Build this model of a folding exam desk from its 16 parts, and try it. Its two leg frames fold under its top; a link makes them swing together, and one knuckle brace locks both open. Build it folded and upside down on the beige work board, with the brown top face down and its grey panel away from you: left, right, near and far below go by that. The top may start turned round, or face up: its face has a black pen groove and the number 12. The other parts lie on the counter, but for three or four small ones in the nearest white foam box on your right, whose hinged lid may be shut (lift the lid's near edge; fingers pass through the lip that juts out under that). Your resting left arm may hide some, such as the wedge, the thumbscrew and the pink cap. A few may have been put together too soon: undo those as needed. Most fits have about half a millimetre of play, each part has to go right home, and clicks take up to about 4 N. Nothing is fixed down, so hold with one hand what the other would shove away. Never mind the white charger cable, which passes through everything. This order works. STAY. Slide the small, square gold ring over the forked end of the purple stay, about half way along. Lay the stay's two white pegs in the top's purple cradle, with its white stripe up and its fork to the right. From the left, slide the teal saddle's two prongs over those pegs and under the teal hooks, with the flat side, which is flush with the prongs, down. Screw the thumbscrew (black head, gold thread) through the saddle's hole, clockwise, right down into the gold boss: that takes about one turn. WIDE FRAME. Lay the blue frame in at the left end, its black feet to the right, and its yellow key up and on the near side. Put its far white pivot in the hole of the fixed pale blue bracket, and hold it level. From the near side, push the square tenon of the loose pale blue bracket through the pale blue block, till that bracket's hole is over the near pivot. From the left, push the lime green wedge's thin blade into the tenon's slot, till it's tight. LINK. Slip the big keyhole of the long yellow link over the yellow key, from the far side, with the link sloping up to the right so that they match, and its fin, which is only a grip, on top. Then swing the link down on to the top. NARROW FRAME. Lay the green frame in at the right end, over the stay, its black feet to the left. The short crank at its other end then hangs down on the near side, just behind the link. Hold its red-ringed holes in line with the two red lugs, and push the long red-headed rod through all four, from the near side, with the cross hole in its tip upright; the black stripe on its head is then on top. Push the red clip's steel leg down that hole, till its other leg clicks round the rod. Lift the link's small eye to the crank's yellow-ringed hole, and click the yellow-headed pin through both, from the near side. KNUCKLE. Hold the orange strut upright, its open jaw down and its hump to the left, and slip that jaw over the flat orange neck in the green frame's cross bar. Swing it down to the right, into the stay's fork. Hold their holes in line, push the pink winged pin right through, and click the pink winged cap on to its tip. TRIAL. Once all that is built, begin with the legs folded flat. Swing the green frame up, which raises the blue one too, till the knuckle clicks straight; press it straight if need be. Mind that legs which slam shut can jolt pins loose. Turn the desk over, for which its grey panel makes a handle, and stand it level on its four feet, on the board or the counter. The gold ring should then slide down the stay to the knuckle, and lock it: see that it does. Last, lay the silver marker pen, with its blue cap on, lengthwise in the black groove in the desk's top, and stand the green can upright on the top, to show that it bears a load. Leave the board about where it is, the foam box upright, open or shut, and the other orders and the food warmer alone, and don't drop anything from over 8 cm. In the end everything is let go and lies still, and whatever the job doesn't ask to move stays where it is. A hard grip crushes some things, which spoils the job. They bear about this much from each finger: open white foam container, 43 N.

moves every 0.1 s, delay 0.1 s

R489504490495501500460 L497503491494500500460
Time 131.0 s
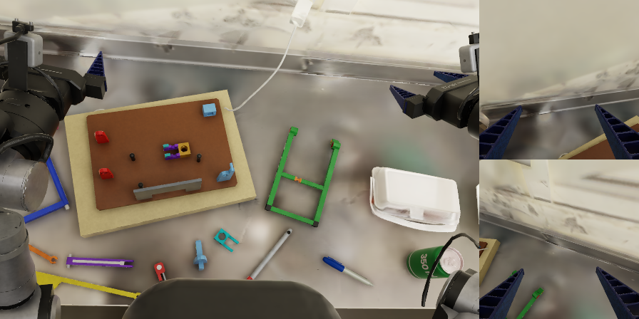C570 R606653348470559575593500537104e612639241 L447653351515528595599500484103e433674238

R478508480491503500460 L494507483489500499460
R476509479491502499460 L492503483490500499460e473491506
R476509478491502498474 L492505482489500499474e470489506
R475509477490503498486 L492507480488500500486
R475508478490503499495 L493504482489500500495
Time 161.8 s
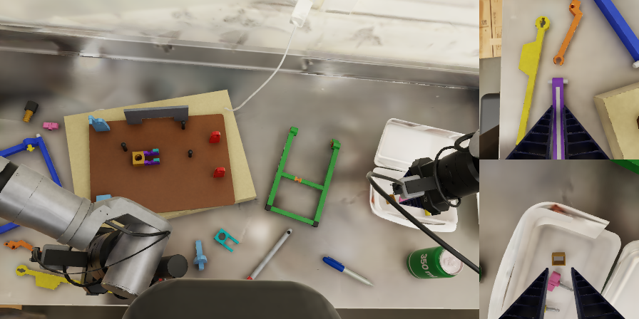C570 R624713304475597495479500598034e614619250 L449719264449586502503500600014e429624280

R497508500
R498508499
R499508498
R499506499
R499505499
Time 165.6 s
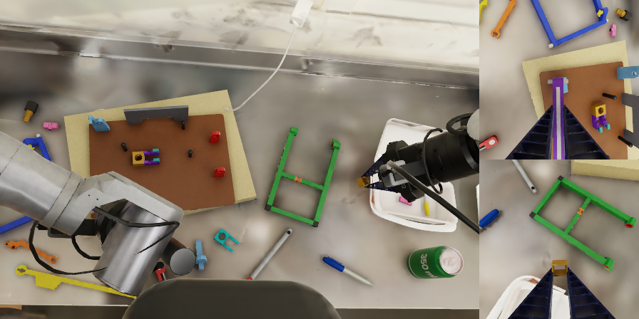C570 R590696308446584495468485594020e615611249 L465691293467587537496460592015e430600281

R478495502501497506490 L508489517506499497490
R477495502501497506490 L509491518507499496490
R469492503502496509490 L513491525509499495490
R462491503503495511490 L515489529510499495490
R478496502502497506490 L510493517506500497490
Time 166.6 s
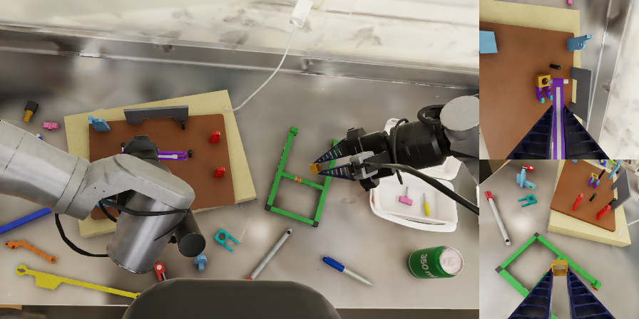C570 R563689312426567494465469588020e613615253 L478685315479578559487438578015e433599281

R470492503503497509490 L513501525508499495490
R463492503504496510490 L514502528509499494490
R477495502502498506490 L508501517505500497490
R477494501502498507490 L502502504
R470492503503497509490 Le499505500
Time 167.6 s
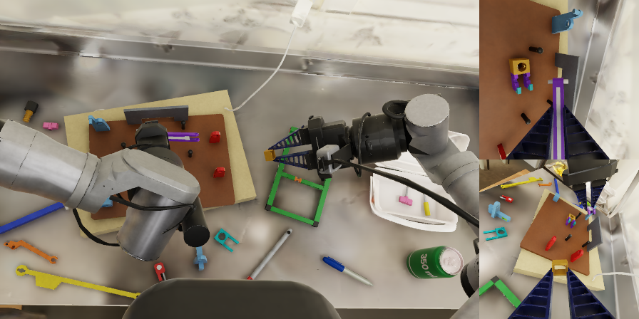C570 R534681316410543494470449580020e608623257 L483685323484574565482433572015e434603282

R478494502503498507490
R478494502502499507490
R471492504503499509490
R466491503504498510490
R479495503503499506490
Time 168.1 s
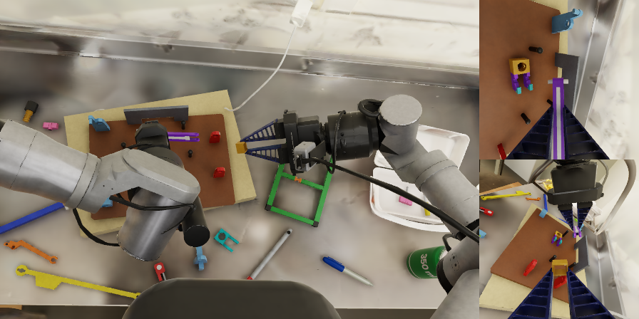C570 R520677318405531493475440576020e603629260 L483685323484574565482433572015e434603282

R484496503502500505490
R483495503502500505490
R483496502502499505490
R487496502502500504490
R490497501501500503490
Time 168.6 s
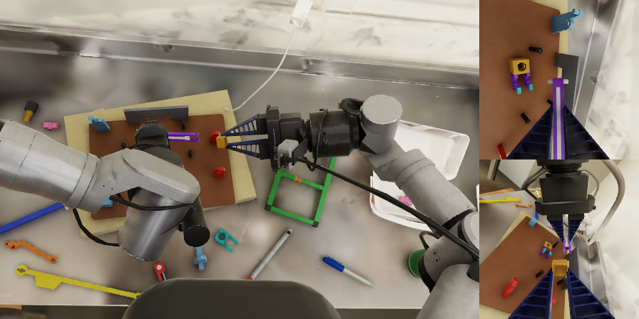C570 R513675319403524494479436574020e600632262 L483685323484574565482433572015e434603282

R491497501501499503490
R491498501501500503490
R493498502501500503490
R492498500
R493498501501500502490
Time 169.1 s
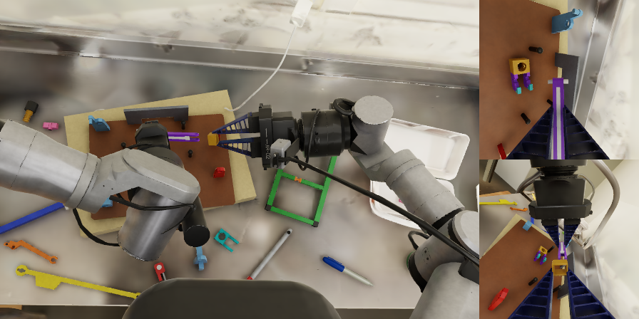C570 R509675320402520494482434572020e598634262 L483685323484574565482433572015e434603282

R495498501
R497499500
hold
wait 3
R499499501500499501490
R497501501
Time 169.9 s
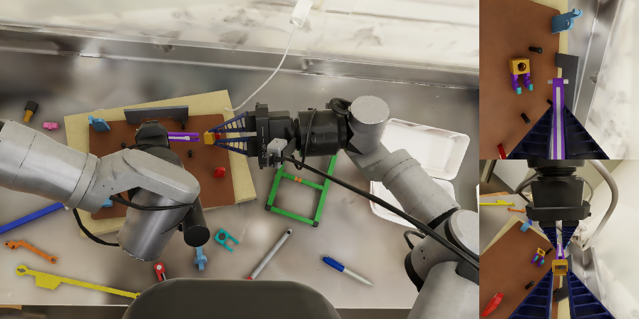C570 R508674320402519493482433572020e597635263 L483685323484574565482433572015e434603282

R495502502
R496501501
R496502500
R494503500
R495503499
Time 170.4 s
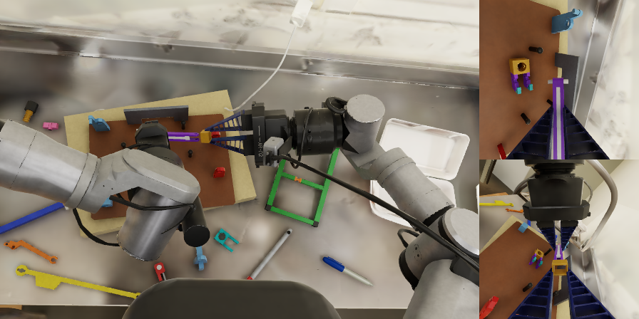C570 R506675321402518493483433572020e596636264 L483685323484574565482433572015e434603282

R499502500
hold
hold
hold
hold
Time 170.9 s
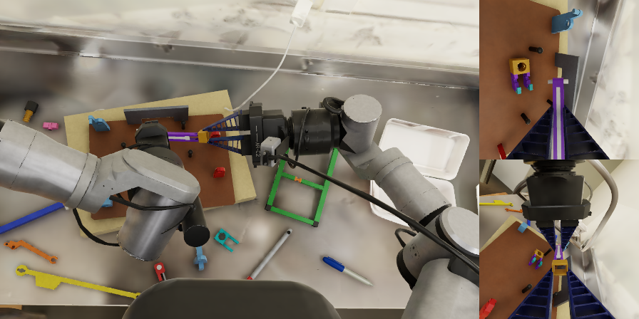C570 R505675321402518493483433572020e595636264 L483685323484574565482433572015e434603282

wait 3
R500500499
R501499499
R500500499
R499501500
R496502500
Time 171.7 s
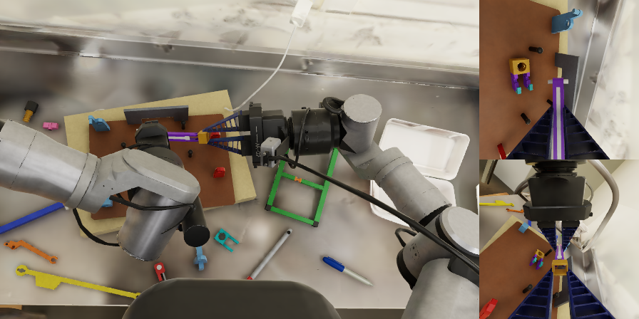C570 R505675321402518493482433572020e595636264 L483685323484574565482433572015e434603282

R494503500
R493503500
R494503501
R495502501
R498501500
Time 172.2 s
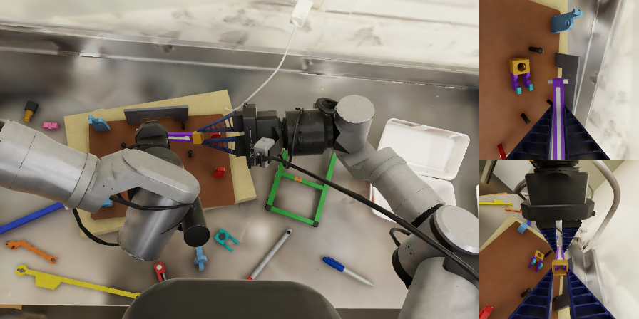C570 R502676321402518493482433572020e593637265 L483685323484574565482433572015e434603282

hold
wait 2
R494503501
R488505501
R485506501
R485506502
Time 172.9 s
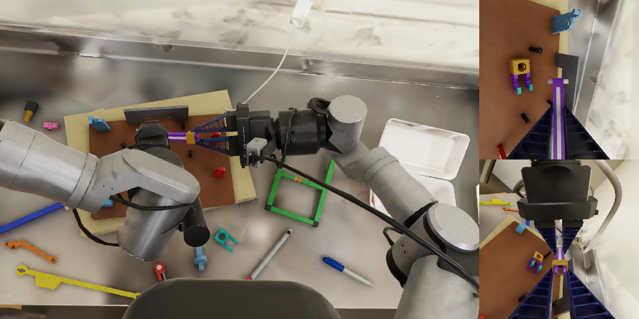C570 R497678321402518493482433572020e590639266 L483685323484574565482433572015e434603282

R485506502
R485506502
R487505502
R489504502
R491503501
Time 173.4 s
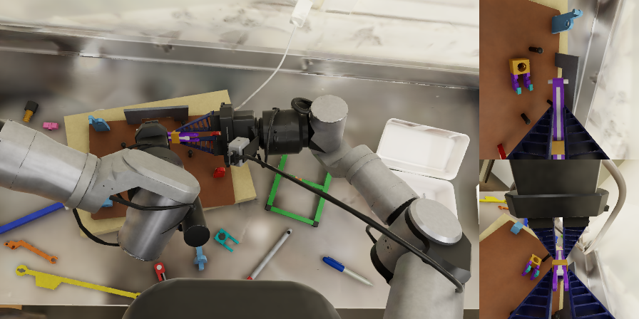C570 R491681322402518493482433572020e585640268 L483685323484574565482433572015e434603282

R495502501
R495502501
R494502501
R493502501
R493502501
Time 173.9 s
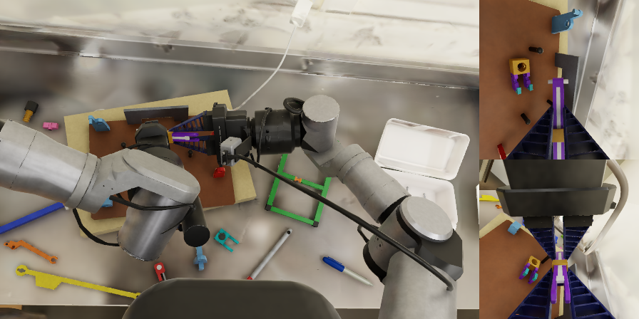C570 R488682323402518493482433572020e583641268 L483685323484574565482433572015e434603282

R495502501
R498501501
hold
hold
hold
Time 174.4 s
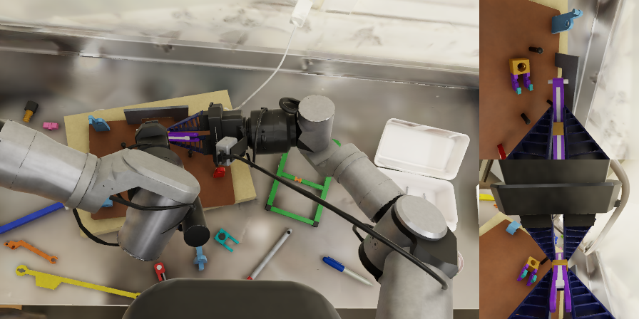C570 R487682323402518493482433572021e582641269 L483685323484574565482433572015e434603282

R500500500500500500514
R500500500500500500514
R500500500500500500512
hold
hold
hold
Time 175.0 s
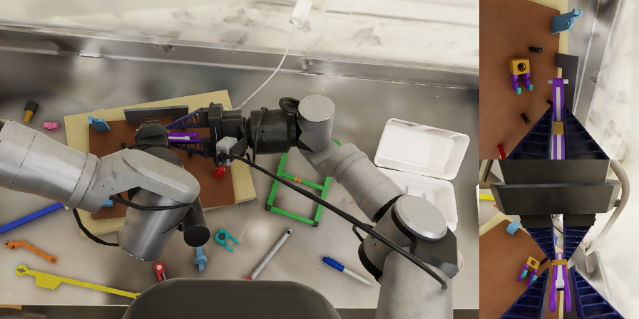C570 R487682323402518493482433572033e582641269 L483685323484574565482433572015e434603282

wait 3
R514500505
R528501509
R535501514
R535500514
R533500512504501499500 L501504499493499501490
R530500509507500499500 L503509498485499502490
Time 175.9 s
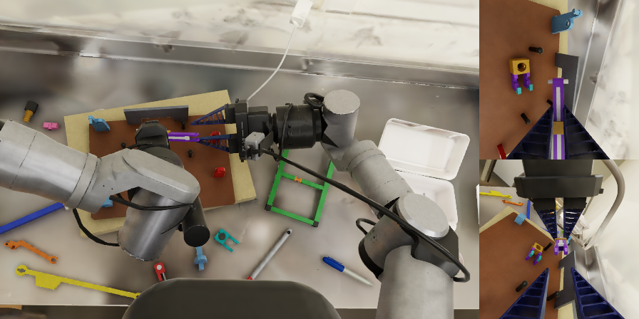C570 R504683327402519493481430569033e584640269 L482687322482579559484438577015e434603282

R523500503512498497500 L505508500484499502490
R516500500517498496500 L505508500484499502490
R511499496519496496500 L505509499484500501490
R510500494518495496500 L505508500484499501490e508510503
R511499495518495496500 L504510499483499502490e512514503
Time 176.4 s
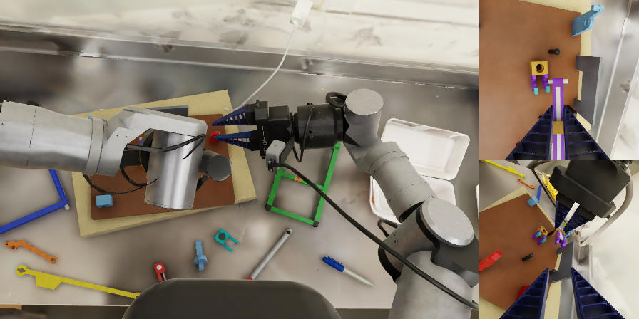C570 R512683327404529494472416546033e590637267 L484691321478591535486461591015e438603283

R512499495517495495500 L504510498483499501490
R511499495517495495500 L503510499483498501490
R510498495518494496500 L504510499483498502490
R511500495518493496500 L504510498483499502490
R512499496517493495500 L503510498483499502490
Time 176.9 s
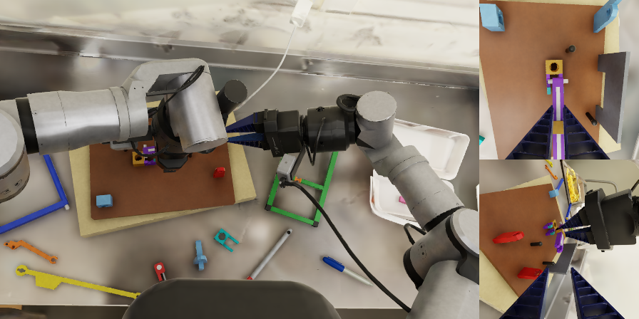C570 R518684324409541496459409510033e599633262 L486696319473596502488495599015e448610284

R512499496517493495500 L501506500490498501490
R511499496517493495500 L500503501498498500490
R511500495517493495500
R511499495517492495500
R511499495516491495500
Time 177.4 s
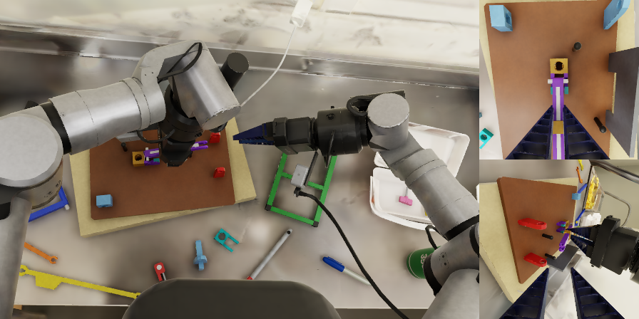C570 R524684322414552498450417475033e604630259 L487697319472596497487500599015e454613283

R511499496516491495500e507498494
R512499496516491495500
R511498495515490495500
R511498495515490495500
R511499496516490495500
